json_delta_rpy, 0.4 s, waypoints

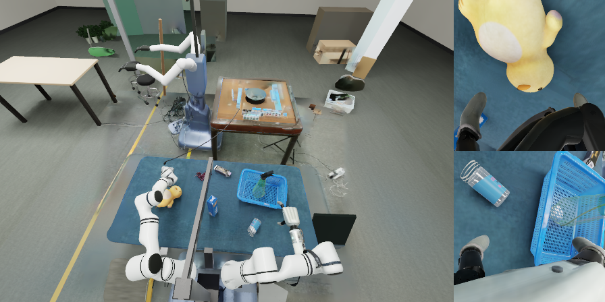R 328 -393 201, 43 39 -82, 88 1 47, 106, tips 0 67 144, -10 161 153, -14 80 84, -31 80 76, -48 86 70. L 557 334 149, -26 -20 -95, 91 29 -31, 100, tips 20 64 143, 30 157 144, 27 79 93, 41 82 81, 57 89 63. Camera -101 -62 1304, 64 0 -77, 2 -100 2

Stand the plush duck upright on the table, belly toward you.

{"left": {"position": {"x": -27.7, "y": -15.7, "z": -93.8}, "rotation": {"roll": 0.0, "pitch": 1.6, "yaw": 0.0}, "grip": 1.00}}
